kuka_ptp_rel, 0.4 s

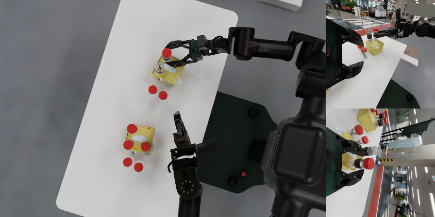R joints 11 -37 0 -111 -32 19 12, 527 -267 146, 87 38 -32, 40 -92 0, 53. L joints -83 54 -108 -129 -8 18 -23, 386 -25 172, 28 -67 -69, -47 52 -71, 61. Camera 441 39 1372, 2 -6 -100, -95 -31 0

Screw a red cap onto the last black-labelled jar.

R: PTP_REL {A1 9.59, A2 -0.69, A3 -7.72, A4 -11.15, A5 -4.14, A6 3.93, A7 -5.63}
R: GRIP(54.3)
L: PTP_REL {A1 -2.32, A2 3.26, A3 0.59, A4 -1.81, A5 1.91, A6 -0.97, A7 -3.98}
L: GRIP(55.1)
